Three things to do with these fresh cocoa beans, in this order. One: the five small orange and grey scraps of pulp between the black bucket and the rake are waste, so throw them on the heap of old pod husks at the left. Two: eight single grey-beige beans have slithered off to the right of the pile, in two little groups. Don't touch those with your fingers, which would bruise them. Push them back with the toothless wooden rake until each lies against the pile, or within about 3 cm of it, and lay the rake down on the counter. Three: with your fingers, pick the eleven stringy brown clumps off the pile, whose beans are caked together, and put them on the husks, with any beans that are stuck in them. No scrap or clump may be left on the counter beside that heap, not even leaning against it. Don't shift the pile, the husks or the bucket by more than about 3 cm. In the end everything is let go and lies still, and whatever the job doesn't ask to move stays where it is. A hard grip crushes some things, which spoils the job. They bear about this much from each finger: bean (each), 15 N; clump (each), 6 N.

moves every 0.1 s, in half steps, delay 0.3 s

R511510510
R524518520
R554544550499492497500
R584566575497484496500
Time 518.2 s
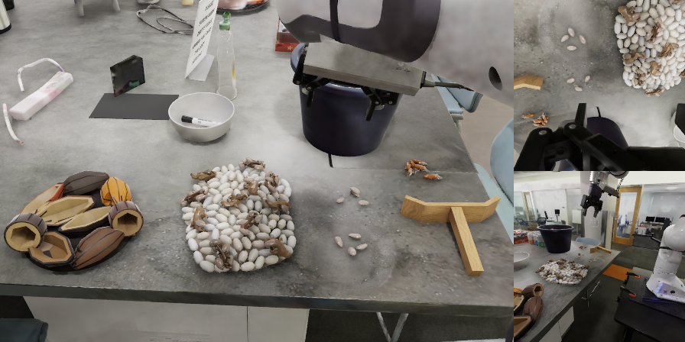C540 R530598399496597524403490522088e546530264

R612588600496474494500
R629600616495468491500
R634604628495466491460
R633602634496464489460
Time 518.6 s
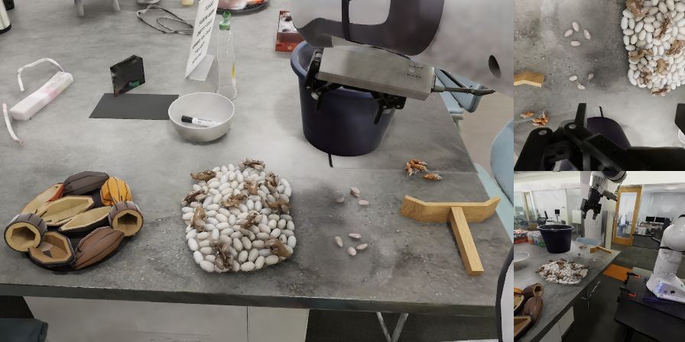C540 R536604404495597523402490519088e547529270

R631602635495464491460
R628600636495462491461
R626598637496462494472
R624598640497464496482
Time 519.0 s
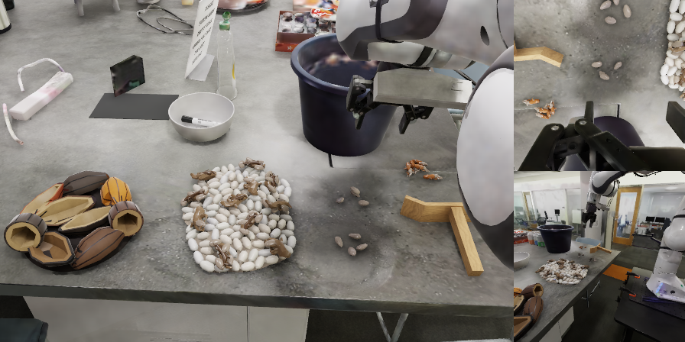C540 R556620420495598520400494504069e550530290

R624598640496464498492
R626600641496464498500
R616594633496466498500
R607586624496466500500
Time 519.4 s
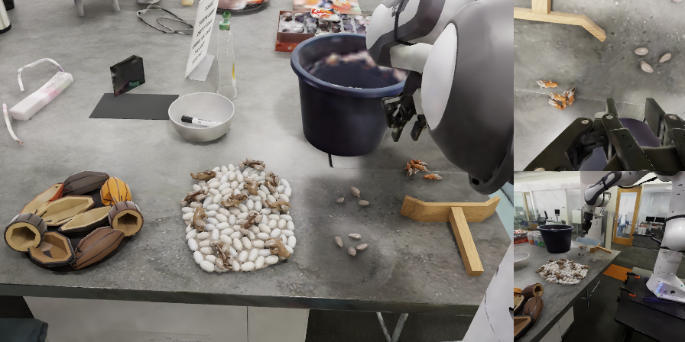C540 R575635436496599516401498486036e554536313

R578572601497472501500
R555558584499478502500
R529546560500486504500
R513538544500490504500
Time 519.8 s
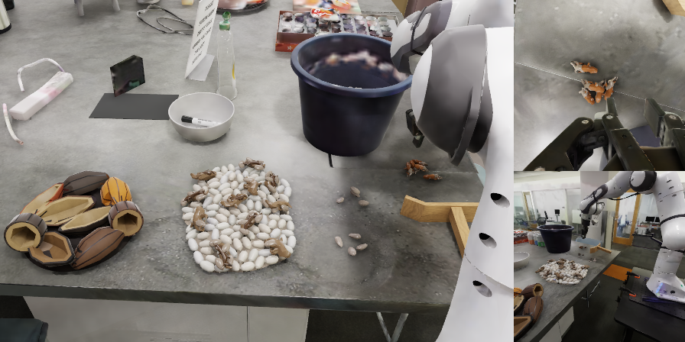C540 R592650452497599513404501471035e560549333

R502520528502494505500
R500504518502496505500
R499494511502496505500
R498488508502496505500
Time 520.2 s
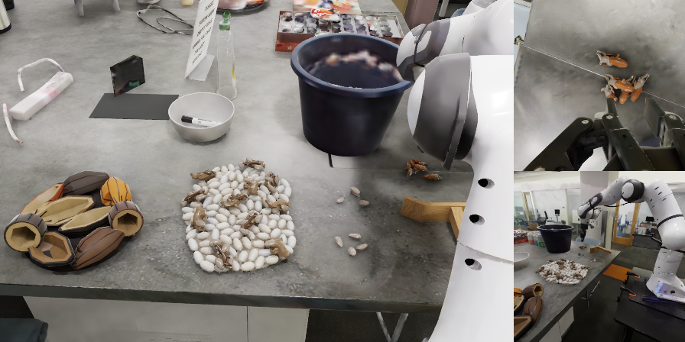C540 R598660460497599512406501465035e564559342

R499490506502496505500
R498492504500498504500
R499494502
hold
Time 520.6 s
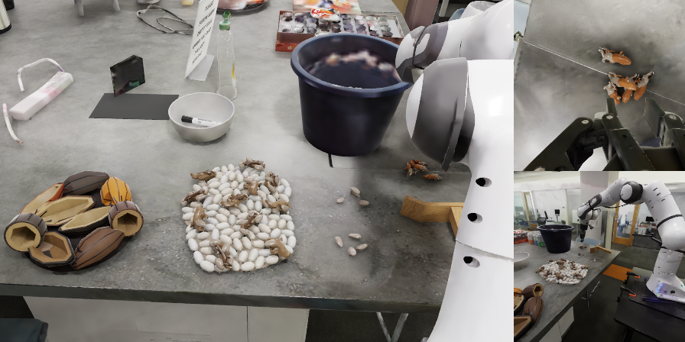C540 R598660461497599512407501465035e564561343

hold
hold
hold
hold
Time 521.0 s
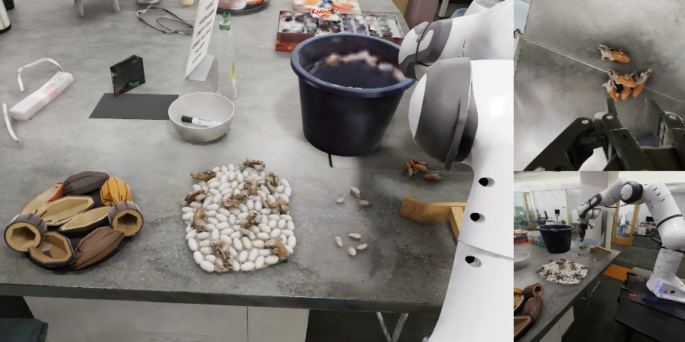C540 R598659461495599512407500464035e565561343

hold
hold
hold
R507504494499484497511
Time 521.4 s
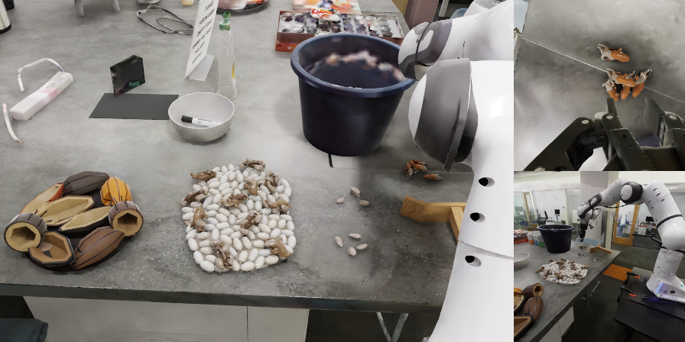C540 R598660461495599512407499464035e565562343

R512510488495470496511
R525518476489442490509
R536526466484418486500
R543534465485410484500
R543540470484412486500
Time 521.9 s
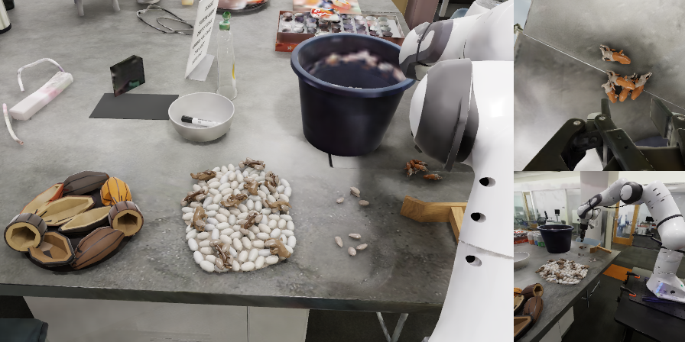C540 R598660460494599510411500455047e566562343

R532554480490438489500
R520566490493464492500
R512566497496482494500
R509562504499492493500
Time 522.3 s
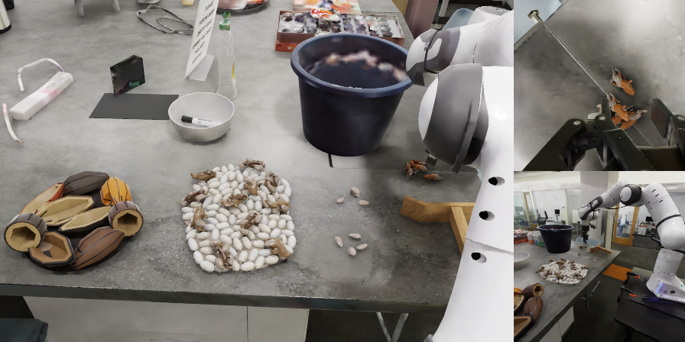C540 R603665455497600502437499422047e569564344

R509548509502496492500
R511536510503496493500
R511520510503498493500
R511508510503498493500
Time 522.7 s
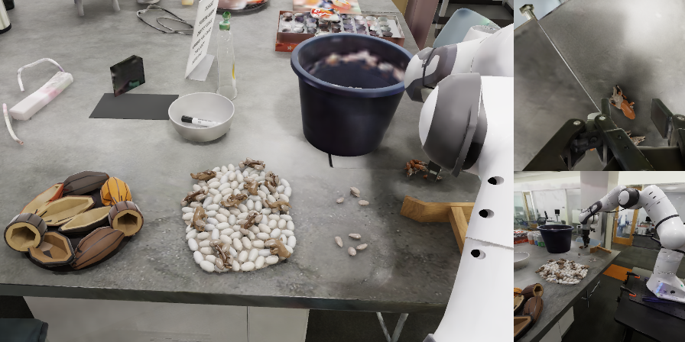C540 R604675453497600498445496417047e570568346

R510504507503498493500
R510504507503498493500
R510504507503498495472
R507504503502498496472
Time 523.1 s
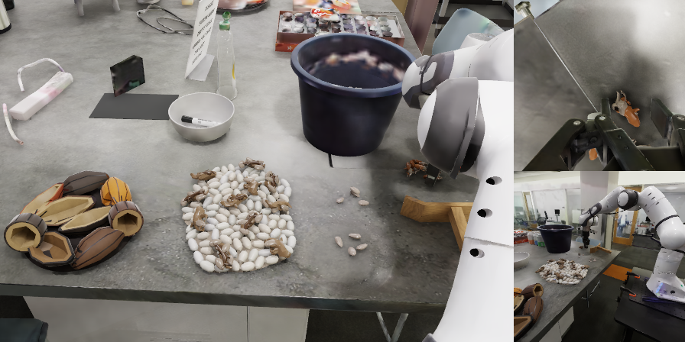C540 R604677453497600498445497416047e570570347

R504504500501500498475
R502506496499500497485
R498508495
R498508495
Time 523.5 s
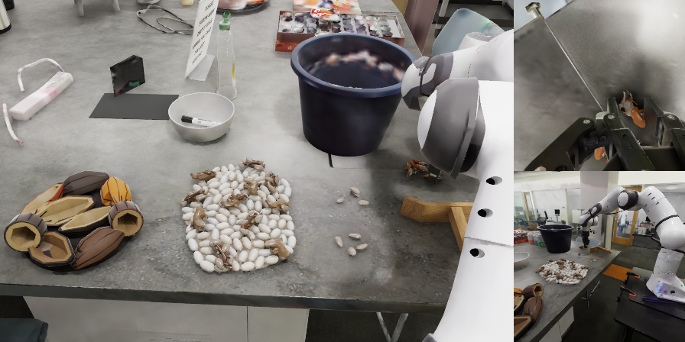C540 R605677455499600500446499416028e571570347

R498508495
R498508495
R498508495
R498508495
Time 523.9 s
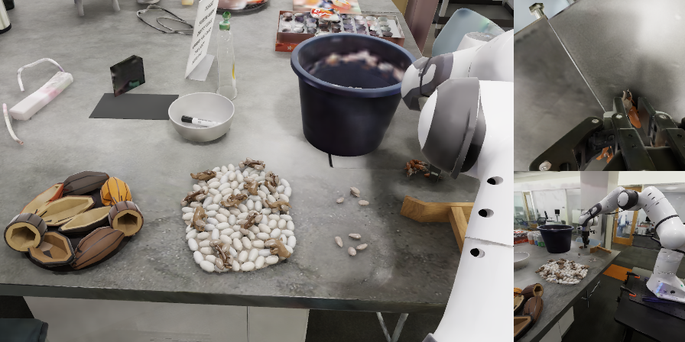C540 R605677455500600500447500415021e571570347

R498508495
R498508495
R498506495499502502479
R498506495499502502479
R498508495499502502479
R498506495
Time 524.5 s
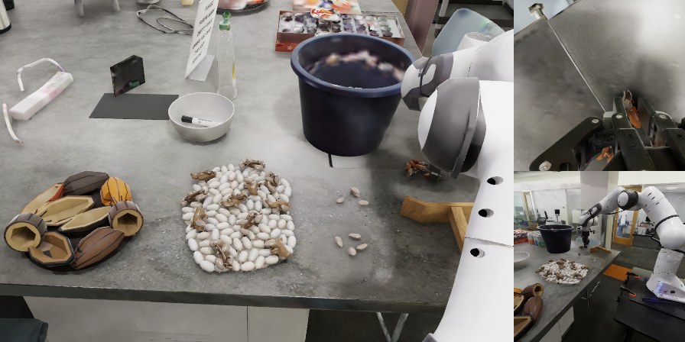C540 R605677455500600500447500416021e571570347

R498506495
R498506495
R498506495
R498506495
R498506495
R498506495
R498506495
R498506495
R498506495
R498506495
R498506495
R498506495
R498506495
R498506495
R498506495
R498508495
R498506495
R498506495
R498490495
R498474495
R493428492
R490384489
R465358477
R441344465
R398370439501500503490
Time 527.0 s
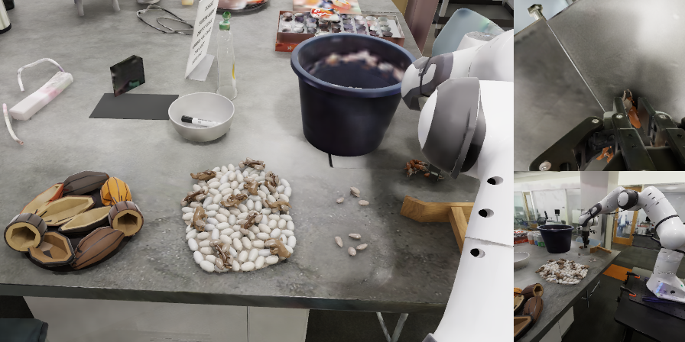C540 R605676454500600499446499416021e570569347

R365404412
R338436394501498503490
R326452391
R321458397506500501490
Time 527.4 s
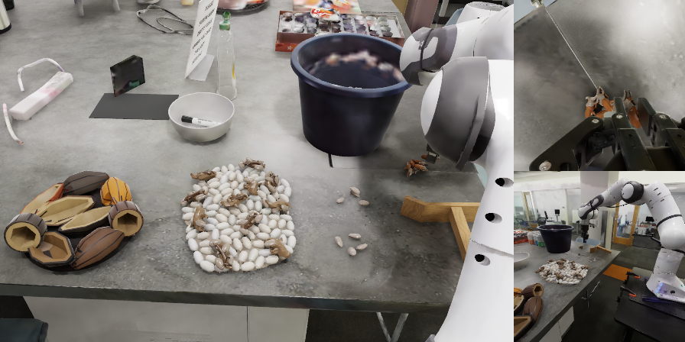C540 R597661452499600500446499416021e567560341

R322458405506502501490
R325456417508502502490
R326454429508502502490
R325454439510502502490
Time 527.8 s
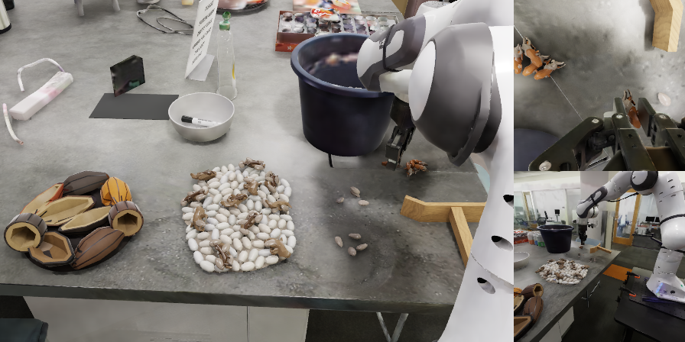C540 R570658441497600499447497415021e558547331

R325456448511502505490
R326458457511502505490
R325458464510504507490
R324458470510504507490
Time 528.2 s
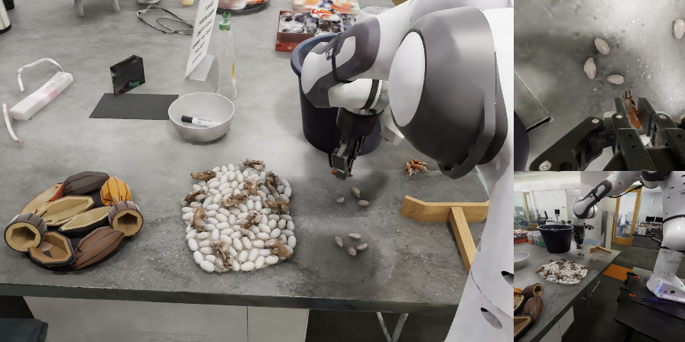C540 R541657431496600500447498415021e550541323

R324458474508504506490
R322458478508504506490
R323460481508504506490
R324460488509502504490
